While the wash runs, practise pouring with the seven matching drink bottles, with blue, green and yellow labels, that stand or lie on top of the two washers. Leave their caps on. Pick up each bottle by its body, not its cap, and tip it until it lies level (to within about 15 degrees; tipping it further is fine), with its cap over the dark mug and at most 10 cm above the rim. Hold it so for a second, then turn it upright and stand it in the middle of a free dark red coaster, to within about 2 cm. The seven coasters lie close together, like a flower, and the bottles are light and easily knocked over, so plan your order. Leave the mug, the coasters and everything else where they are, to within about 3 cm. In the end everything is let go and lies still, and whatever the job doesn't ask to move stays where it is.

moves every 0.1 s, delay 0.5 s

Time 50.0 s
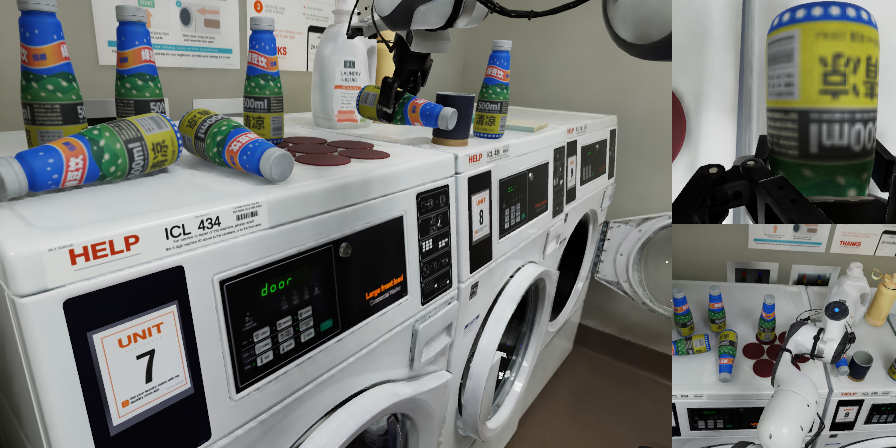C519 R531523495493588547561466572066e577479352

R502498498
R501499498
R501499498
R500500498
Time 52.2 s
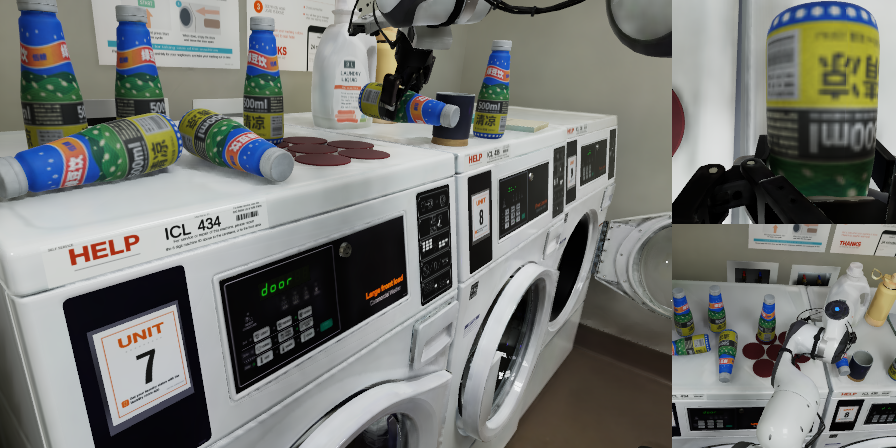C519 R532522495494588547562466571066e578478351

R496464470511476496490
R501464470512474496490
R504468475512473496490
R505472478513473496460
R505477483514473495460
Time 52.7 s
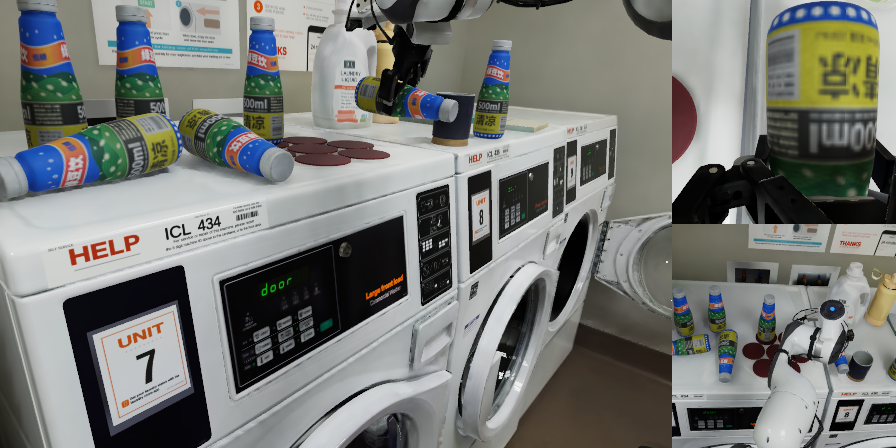C519 R530518492492586551557462573066e579474348

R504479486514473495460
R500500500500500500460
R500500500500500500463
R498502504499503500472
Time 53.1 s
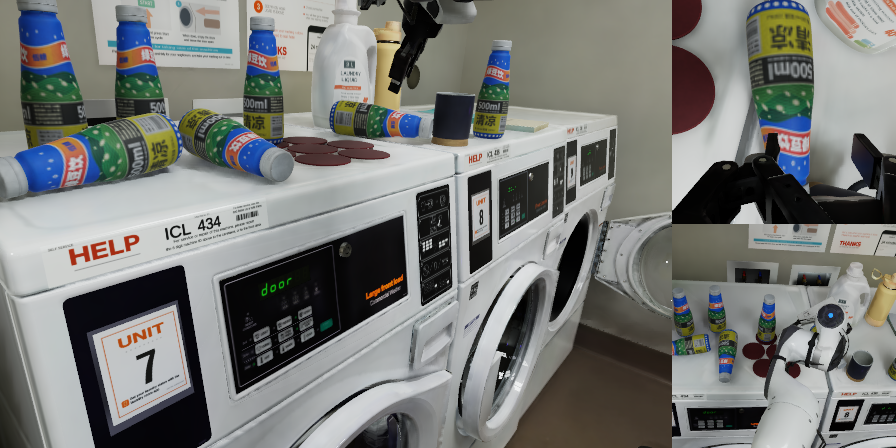C519 R529506485483579558538451578051e586466338

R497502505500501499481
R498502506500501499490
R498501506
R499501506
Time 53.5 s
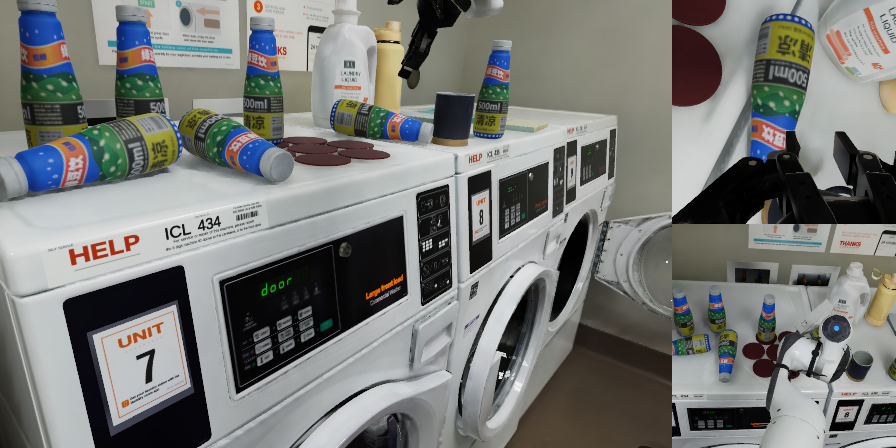C519 R531501481475575562522442579024e592461332

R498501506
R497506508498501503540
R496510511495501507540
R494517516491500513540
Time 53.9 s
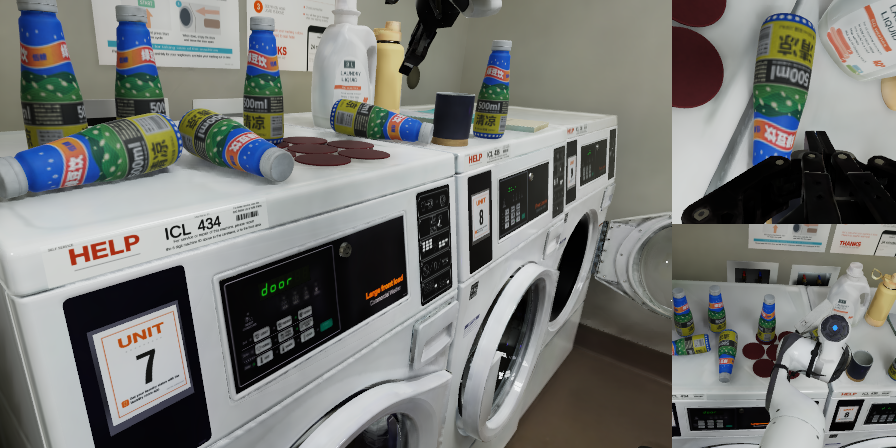C519 R531501481476575562523443579000e592461332

R493521520489499517540
R494515519492498513540
R494514520493498512540
R492512518494498512540
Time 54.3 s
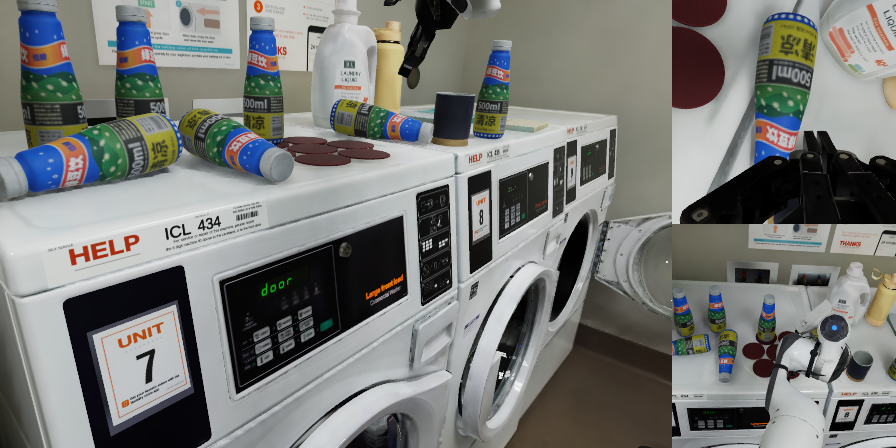C519 R530502481475575561524444579006e592462333

R490511517494497512540
R493507516496497509532
R494505515497497508524
R494503514498497508515
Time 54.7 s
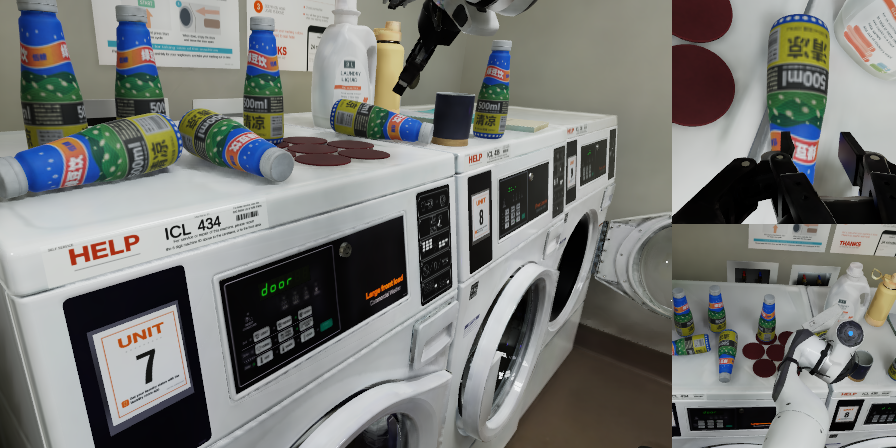C519 R530509484466577553533457584040e590464337

R494503513498497508507
R495503513498497507500
R496501512498497506500
R496501512499497506500
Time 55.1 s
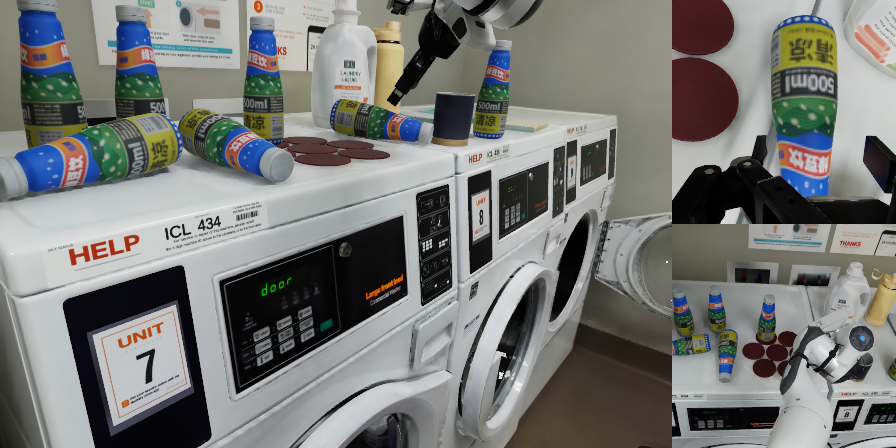C519 R528514487458577548537466587073e589466341

R496501512499497506500
R496500511500497505500
R497499509500497503500
R498497508501497502500
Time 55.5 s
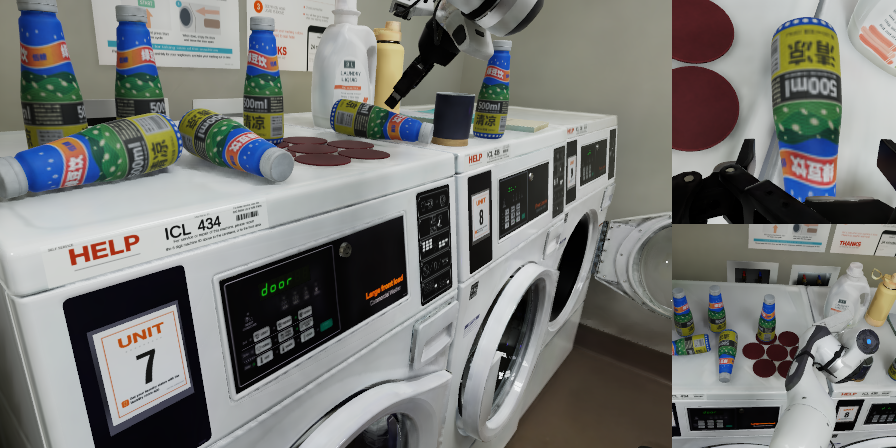C519 R527516488453576545539472588085e589468344

R498495507502497502500
R498495507502498502500
R498495507502498502500
R499496507
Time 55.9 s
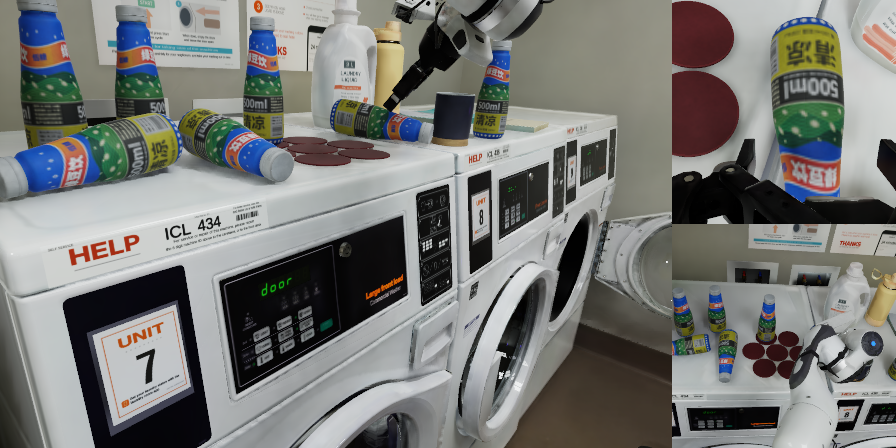C519 R527518489450575543540476589085e588469346

R499498505
R500499503
hold
hold
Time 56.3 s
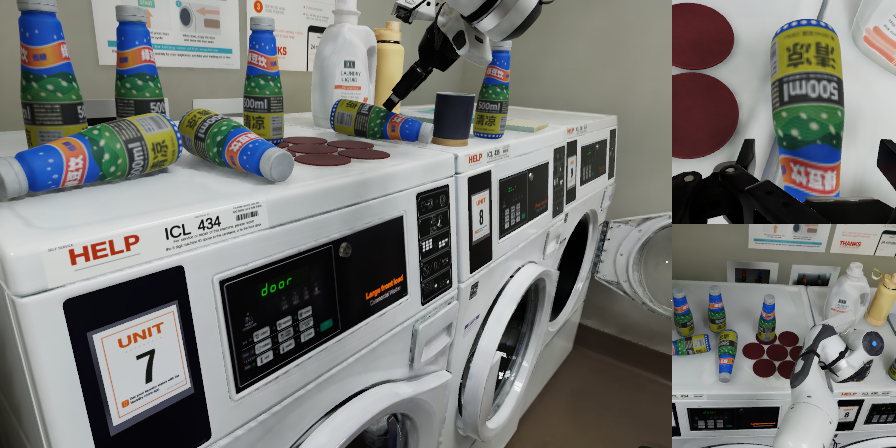C519 R526518490449575542539476589085e588470347

hold
hold
hold
R497510501
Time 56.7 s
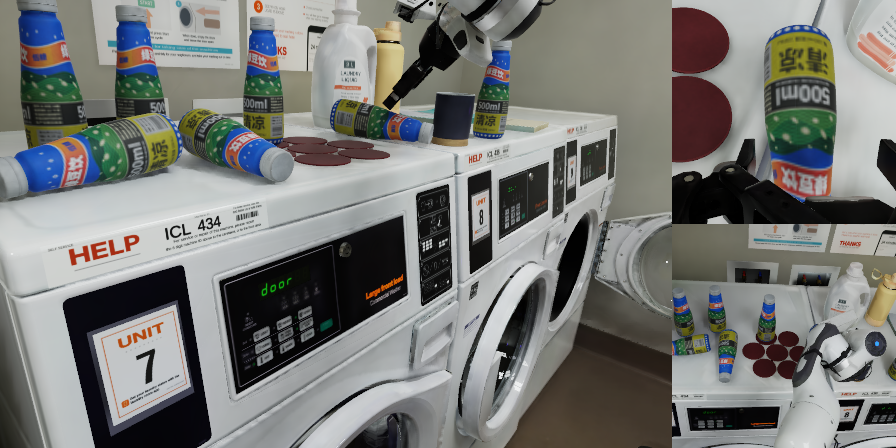C519 R526517491448574543538476589085e588471348

R494520503499500501500
R491531507
R490539511
R492536513
R493530514
R495519512
R497511511
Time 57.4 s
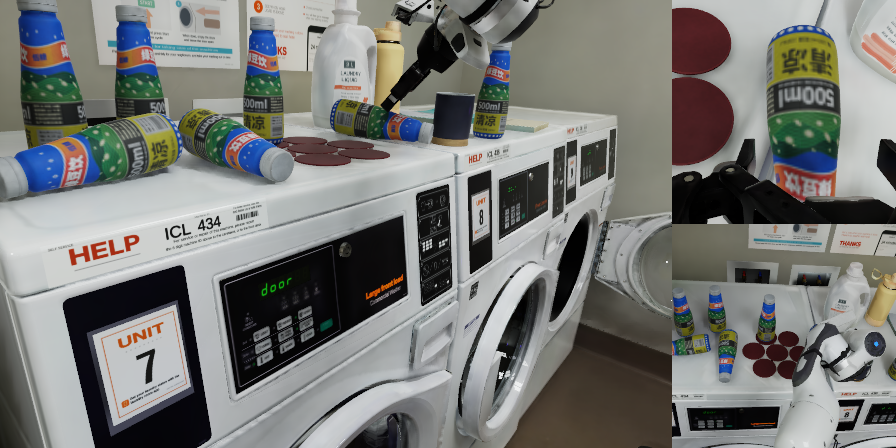C519 R525519491447574541538477590085e588472349

R498503508
R499500507
R500498506
R500498505
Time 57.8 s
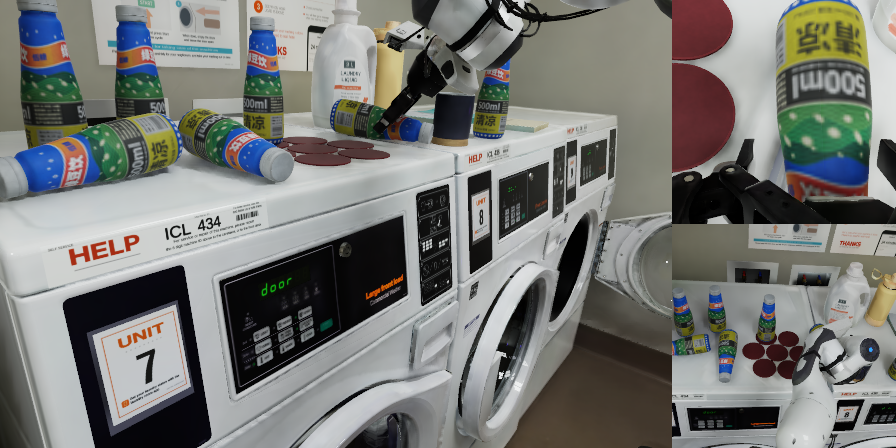C519 R522531493447575540537479590085e586475352

R500499505
R500499504
R500500504
R500500502
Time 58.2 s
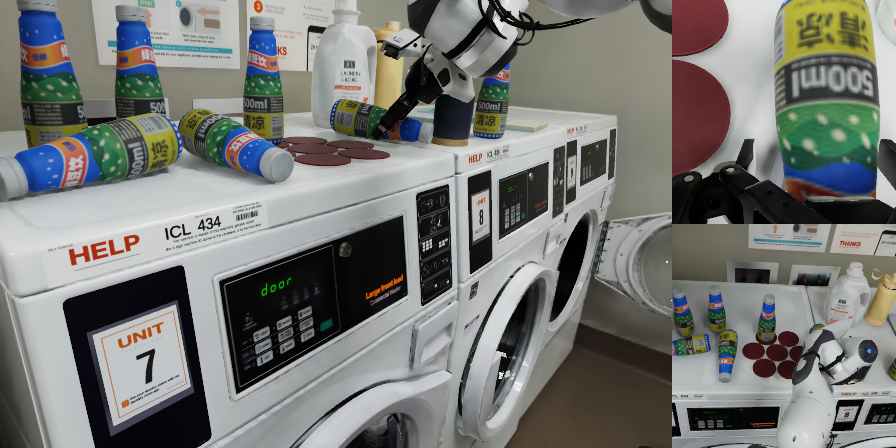C519 R522533494447575540537479590085e585476354

hold
hold
R500500499500499500460
R500500499499499500460
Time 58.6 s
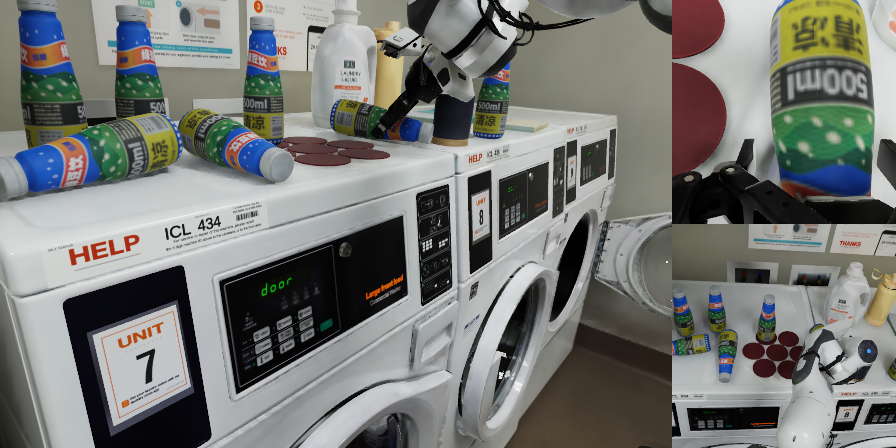C519 R522532495447574541538477590085e585476354

R500500499499499500460
R500500499499500500460
R500500499499500500460
R500500499499500500460
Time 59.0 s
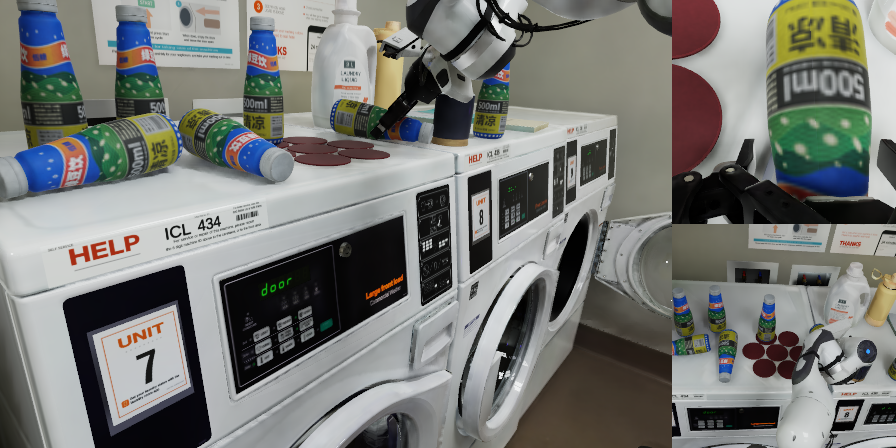C519 R521532496447574542538477589084e585477354

R500500499499500500460
R500500499499500500460
hold
hold
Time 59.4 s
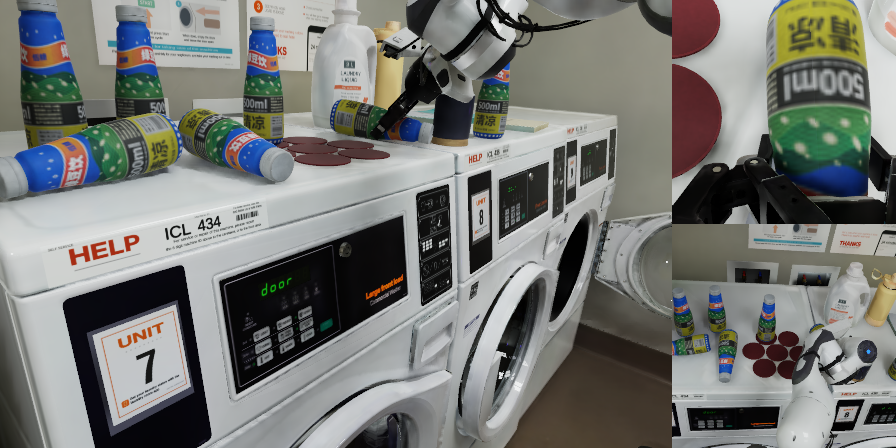C519 R522532496447574542538476589063e585477354

hold
hold
R500493500
R499486499
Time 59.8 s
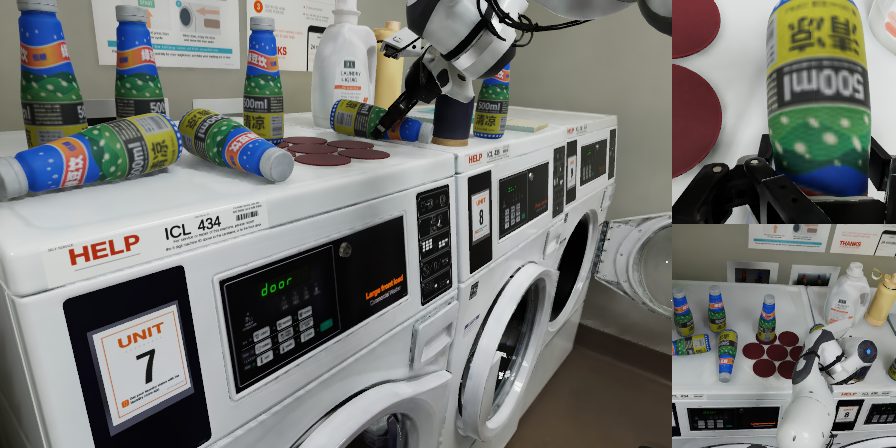C519 R522532496447574542538477589062e585477354

R498473499
R499462499
R501468499
R503478498
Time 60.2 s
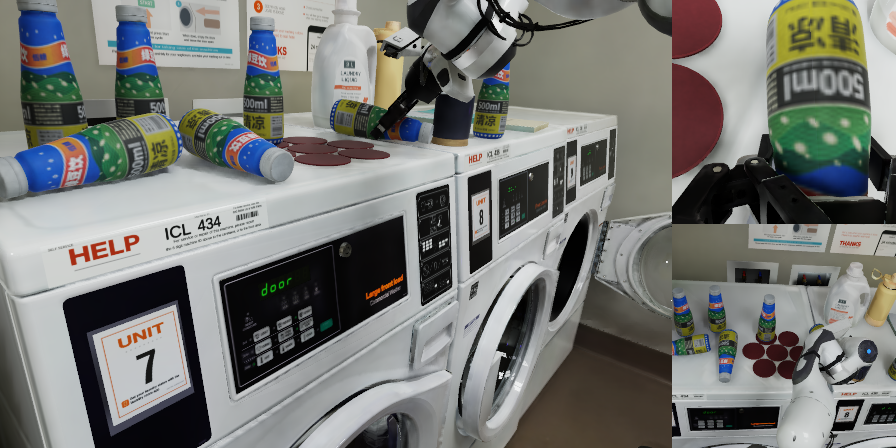C519 R521532496447574541538477590062e585477354

R504489498
R504496497
R504498497
R504498497
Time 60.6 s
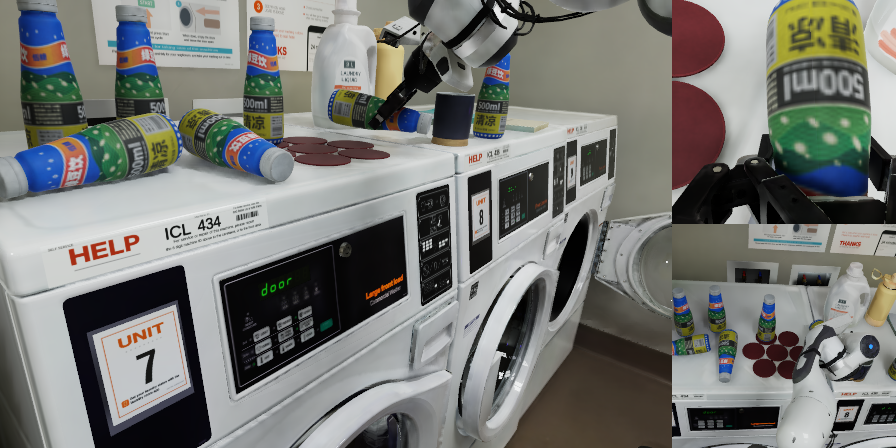C519 R520526496446573541537477590062e585477354

R503498497
R502497497
R500497497
R500499497
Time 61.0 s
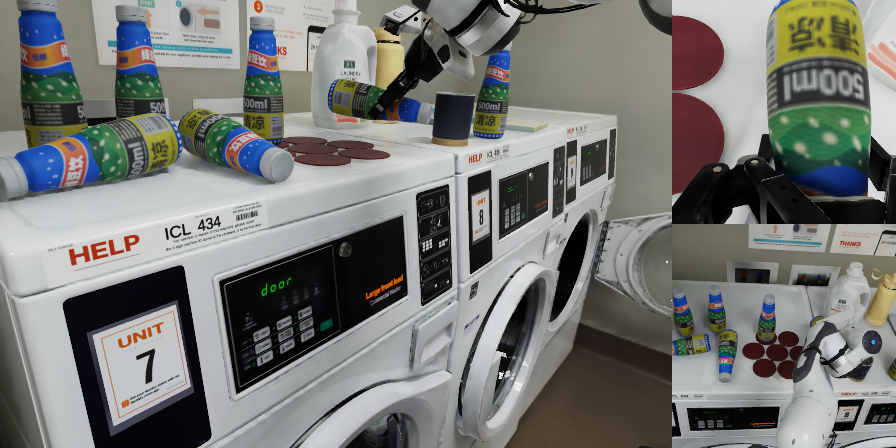C519 R520522496445573541537477590062e585476354

R500500497
R500502498
R501502498
R501502498
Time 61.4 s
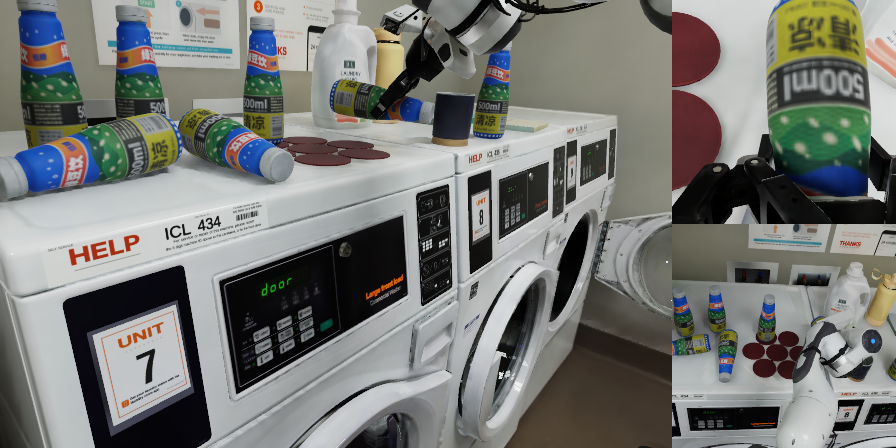C519 R521522496447574542538477590062e585476354

R501502498
hold
hold
hold
hold
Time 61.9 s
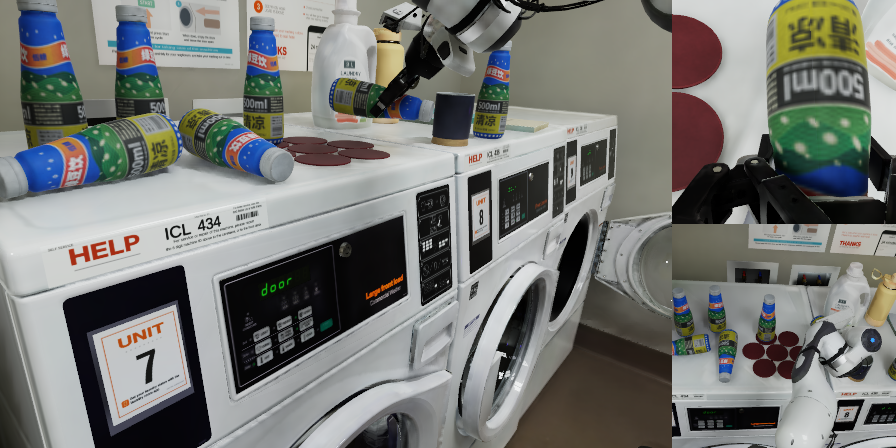C519 R521521496447574542538477590062e585476353

hold
hold
hold
R495494497504497499490
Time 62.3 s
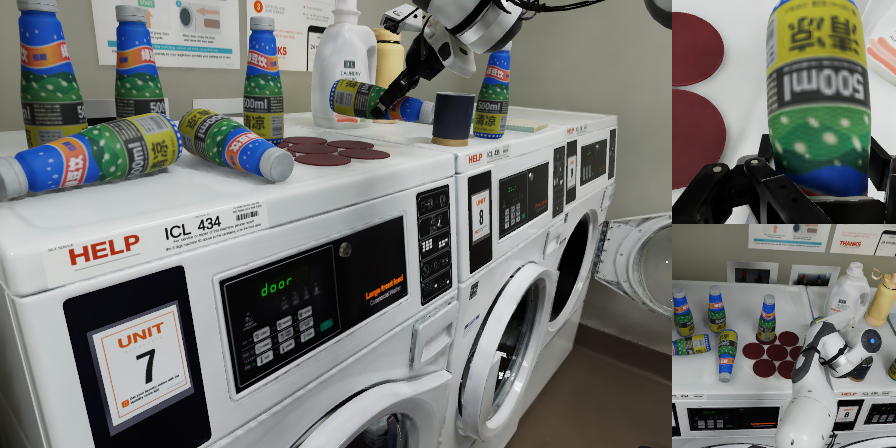C519 R521522495447574541538478590062e585476353

R491488492506495499490
R488477486511490498490
R487468481515487497490
R491463480518484496490
R496462480519483495490
R503465483519482495490
R508468487520482495490
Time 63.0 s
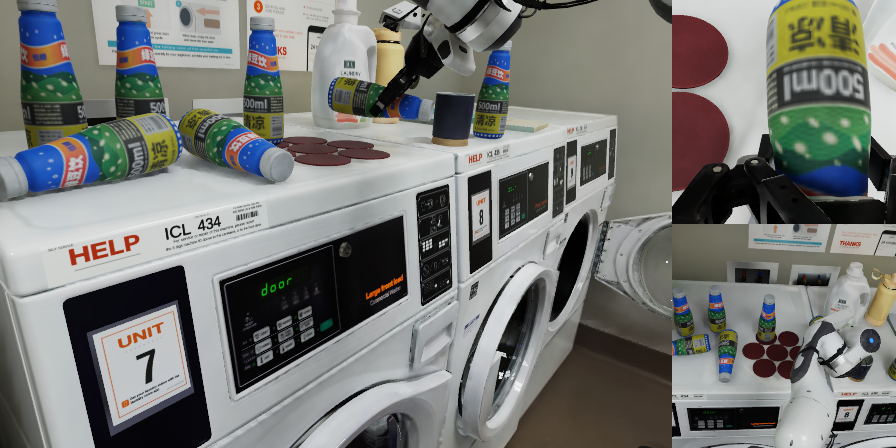C519 R520520494447573542536475590062e585474352

R512473491520482496490
R515477494520481497490
R519482498520481497490
R522485500520481497490
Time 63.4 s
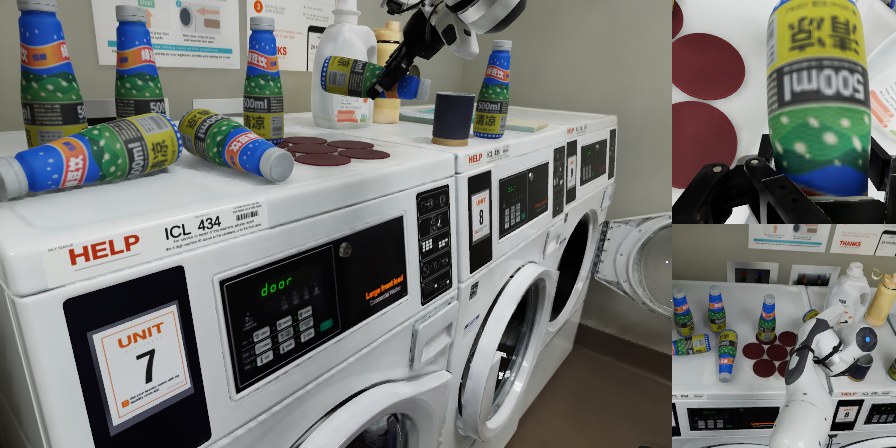C519 R517509489443569545522459589062e587470346

R523489502520481498490
R523493503520482498490
R516495501515486499490
R514497501513487499490
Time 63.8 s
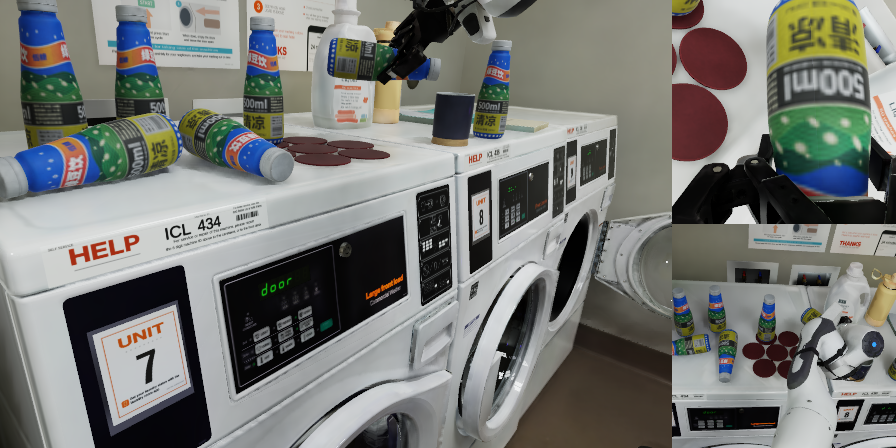C519 R520501486438563547503443582062e591466342

R510498500511488500490
R509498501510489500490
R508498501508491501490
R507498502508492501490
